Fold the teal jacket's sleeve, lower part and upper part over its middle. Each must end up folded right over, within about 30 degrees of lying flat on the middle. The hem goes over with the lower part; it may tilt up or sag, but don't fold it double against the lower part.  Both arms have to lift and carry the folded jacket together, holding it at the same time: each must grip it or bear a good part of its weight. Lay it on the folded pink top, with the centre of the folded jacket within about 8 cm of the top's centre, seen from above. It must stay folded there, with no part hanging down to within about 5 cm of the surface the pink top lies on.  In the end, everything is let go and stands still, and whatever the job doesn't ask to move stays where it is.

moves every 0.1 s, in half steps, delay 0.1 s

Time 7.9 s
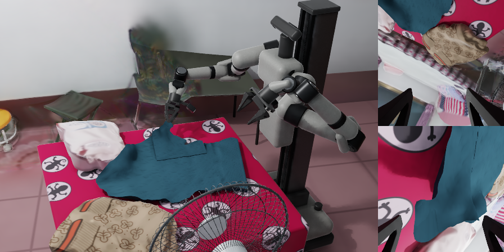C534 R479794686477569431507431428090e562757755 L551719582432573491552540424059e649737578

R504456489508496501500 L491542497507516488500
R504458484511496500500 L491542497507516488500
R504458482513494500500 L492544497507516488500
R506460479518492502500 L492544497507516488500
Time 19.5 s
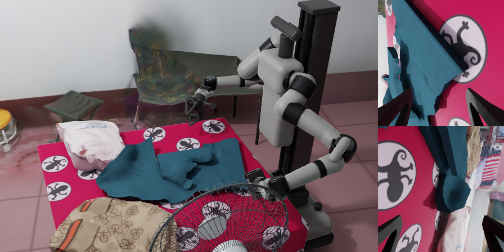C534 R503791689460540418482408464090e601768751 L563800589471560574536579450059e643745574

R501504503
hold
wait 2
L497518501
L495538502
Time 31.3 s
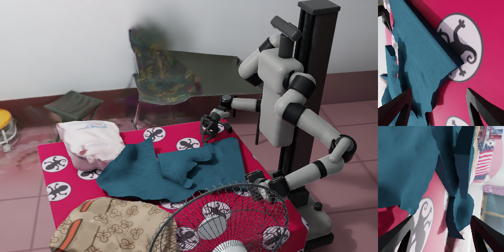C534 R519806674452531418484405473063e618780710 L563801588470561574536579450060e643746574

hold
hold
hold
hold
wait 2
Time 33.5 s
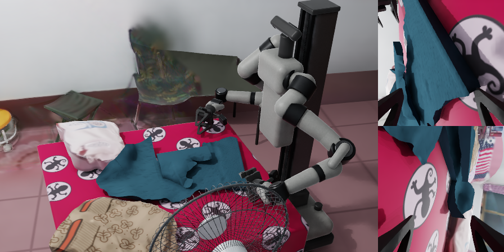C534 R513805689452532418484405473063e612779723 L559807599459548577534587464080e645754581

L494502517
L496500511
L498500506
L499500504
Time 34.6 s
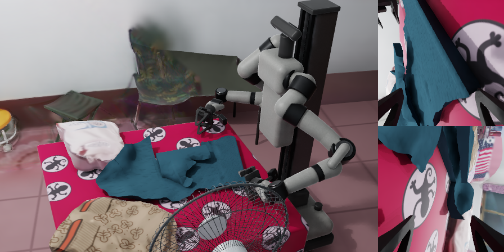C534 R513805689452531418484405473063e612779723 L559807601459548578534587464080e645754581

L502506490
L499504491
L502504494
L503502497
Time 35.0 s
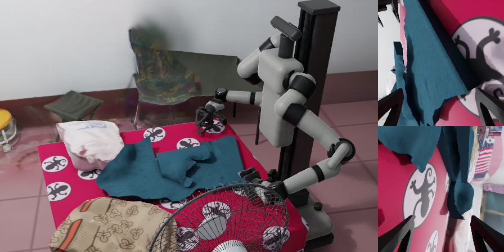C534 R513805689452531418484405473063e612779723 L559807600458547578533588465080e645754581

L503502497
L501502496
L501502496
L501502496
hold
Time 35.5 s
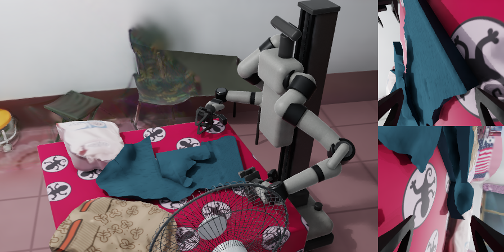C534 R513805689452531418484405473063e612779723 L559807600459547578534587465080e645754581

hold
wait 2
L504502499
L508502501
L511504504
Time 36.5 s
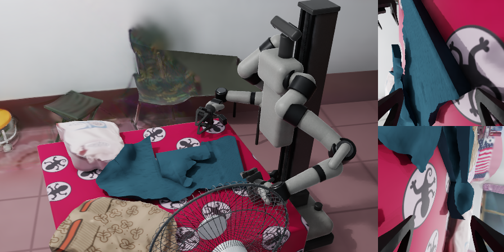C534 R513805689452531418484405473063e612779724 L561808601459547578534587465080e646755582

L494498511
L493498514
L495500515
L497500514
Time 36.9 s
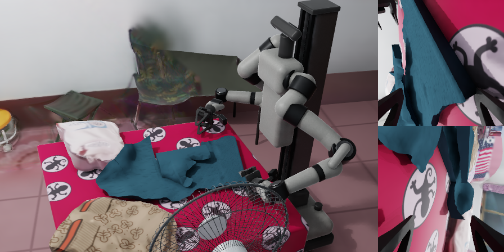C534 R513805689452531418484405473063e612779724 L560808602459548578534587464080e646755582

L496500511
L497500509
L499500508
L498498506
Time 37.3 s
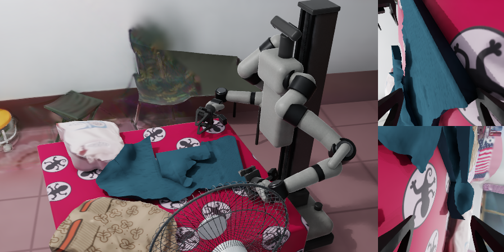C534 R513805689452531418484405473063e612779724 L559808603459548578534587464080e646755582

L498498506
L498498506
L499498504
hold
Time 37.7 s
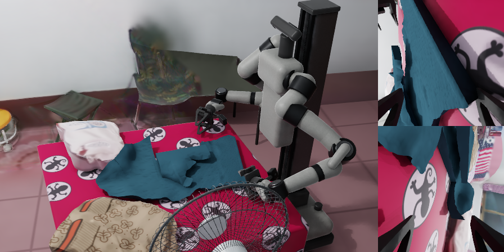C534 R513805689452531418484405473063e612779724 L559808604459548578534587464080e646755582

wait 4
L501496503
L501492503
L501486503500502500500
L501480498498504499500
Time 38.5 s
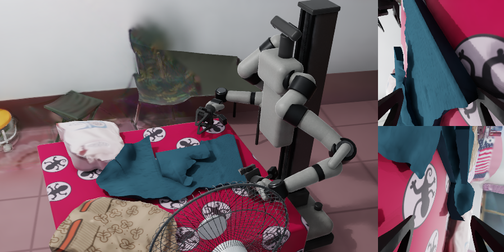C534 R513805689452531418484405473063e612779724 L560807606459546579534588466080e647754582

L499472497499504496500
L499468497503502492500
L495470496506498483500
L490474492509494476500
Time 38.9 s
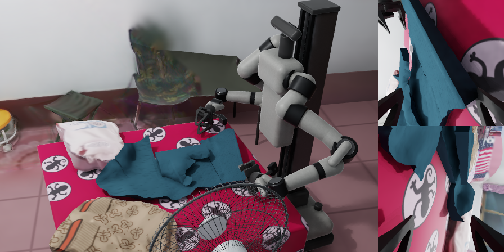C534 R513805689452531418484405473063e612779724 L560802606462546580538587468080e646749578

L486478486508492471500
L484480486507490469500
L483482488506488466493
L484484490504488465493e495484492
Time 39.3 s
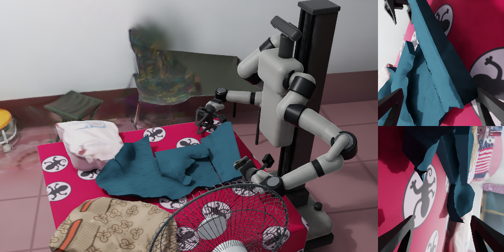C534 R513805689452531418484405473063e612779724 L556796605466546582557579479079e642739571

L486488493504488465492e504500501
L483486489505486468500
L482486491504488478500
L487490495502492484500
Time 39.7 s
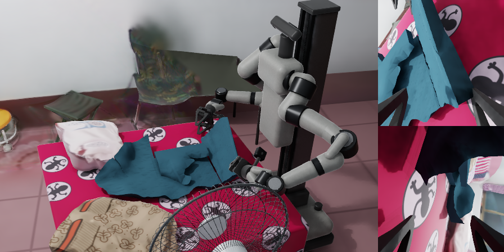C534 R513805689452531418484405473063e612779724 L552793604470551581576564488070e642737570

L494496498499498491500
L499496497e504512506
Le504512506
L497498497
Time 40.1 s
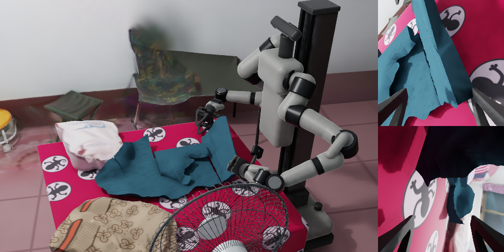C534 R513805689452531418484405473063e612779724 L551792604472552580580559490070e643738570

L497500497
L497500497
L497500497
hold
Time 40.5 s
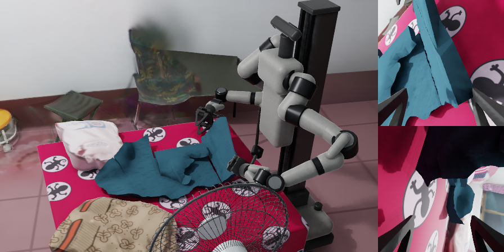C534 R513805689452531418484405473063e612779724 L551792603471552580580559490070e643738571

hold
hold
hold
hold
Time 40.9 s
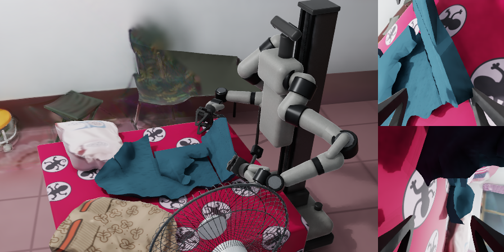C534 R513805689452531418484405473063e612779724 L551791603471552580580560490070e643738571

hold
hold
hold
hold
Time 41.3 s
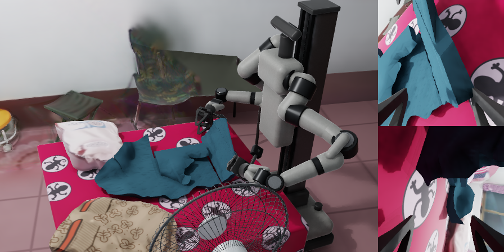C534 R513805689452531418484405473063e612779724 L551792603471552580580560490070e643738571

hold
hold
hold
hold
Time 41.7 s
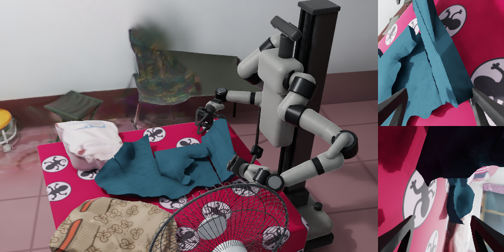C534 R513805689452531418484405473063e612779724 L551792603471553580580560490070e643738571

hold
hold
hold
hold
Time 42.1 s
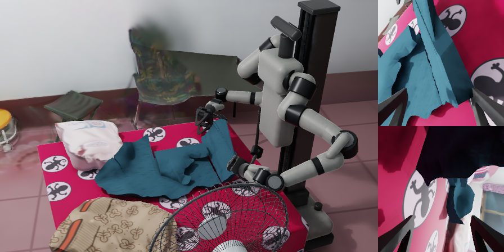C534 R513805689452531418484405473063e612779724 L551792603471553580580560490070e643738571

hold
hold
hold
hold
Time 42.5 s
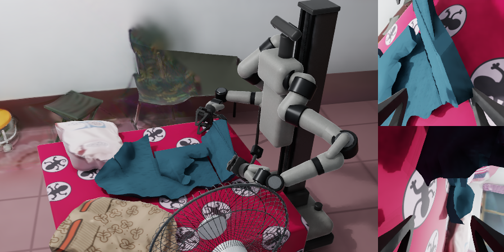C534 R513805689452531418484405473063e612779724 L551792603471552580580560490070e643738571

hold
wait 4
L496498499502494494500
L492496497502488490500
L488494498504480482494
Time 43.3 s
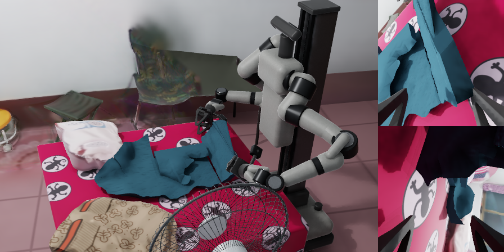C534 R513805689452531418484405473063e612779724 L550792603470553579582557492070e643739572

L482488496506476479494e532540535
L482488496506474477494e531544539
L479482494508472479500
L475486497508476477500
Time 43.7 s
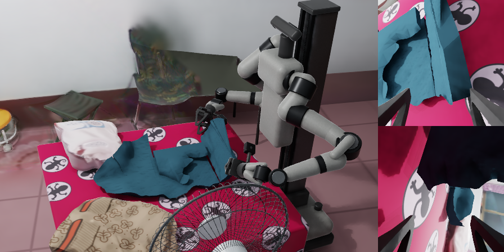C534 R513805689452531418484405473063e612779724 L547792602466557575590542509063e648744577

L474488497508482473500
L472492496509486469500e475502487
L469490497507490469500e466494477
L467490498510488472500
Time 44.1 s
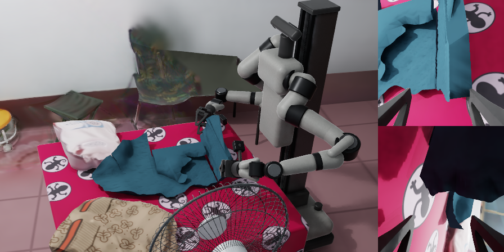C534 R513805689452531418484405473063e612779724 L541790600467560573594522524062e646744575

L467492497510488472500
L467496490511486470500
L468498484511486470500
L469502480508484471500
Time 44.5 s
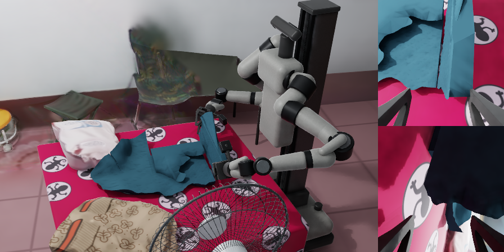C534 R513805689452531418484405473063e612779724 L535790600473559576594498534062e637738569

L468502478507482470500
L468504478506480472500
L465506474506480472500
L470508483508480473500
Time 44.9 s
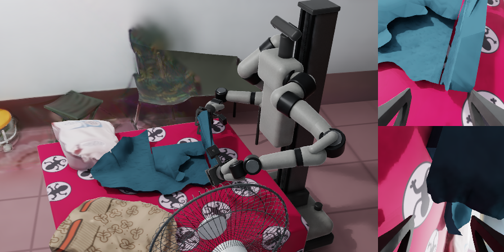C534 R513805689452531418484405473063e612779724 L530792596477561576585475546062e627732564

L470500489511480476500
L473502488510480478500
L476510489511480476500
L488498468507490486500
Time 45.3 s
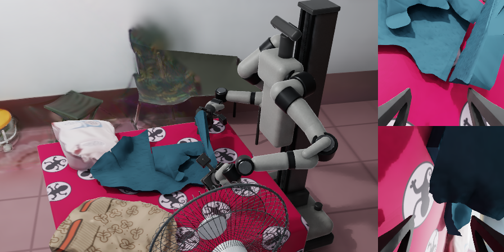C534 R513805689452531418484405473063e612779724 L525795592477561576570456556062e622737565

L495482449
L501484458
L499482461
L502480467
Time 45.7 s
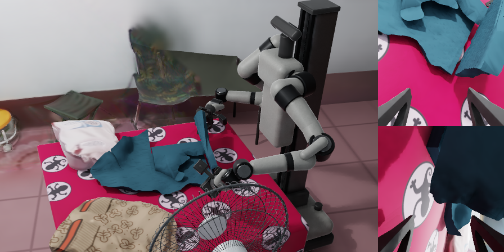C534 R513805689452531418484405473063e612779724 L525794586477559577566451557062e619737565

L501480462
L498482470
L500486477
L498480476
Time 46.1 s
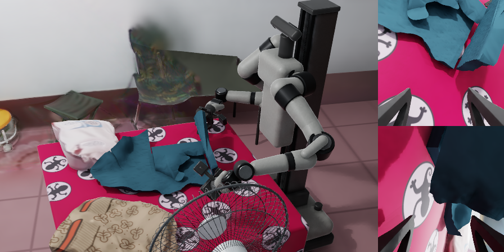C534 R513805689452531418484405473063e612779724 L525791580477559577566451557062e618735564

L498472471
L496478477
L498488489
L501496498
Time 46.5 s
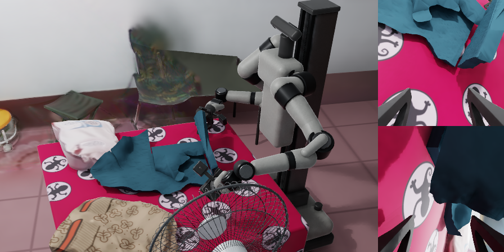C534 R513805689452531418484405473063e612779724 L524788576477560577566452557062e618733564

hold
hold
hold
hold
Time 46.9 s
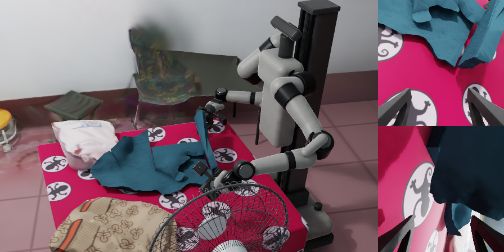C534 R513805689452531418484405473063e612779724 L524788576477560577567452557062e617733564

hold
hold
hold
hold
R486490514500500500460 L504500508503504503500
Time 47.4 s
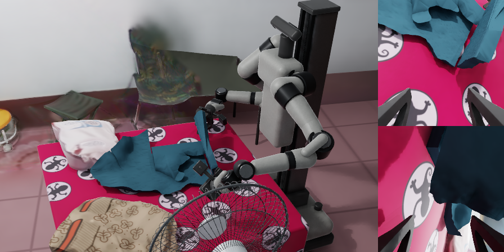C534 R513805689452531418484405473063e612779724 L524788576477559577567452557062e618733564

R474480529500500500460 L507500515507508509500
R459472542502500501460 L510502525513510511500
R453466542502498501473 L512502530517512512500
R453468542502498501490 L510500531517512512500
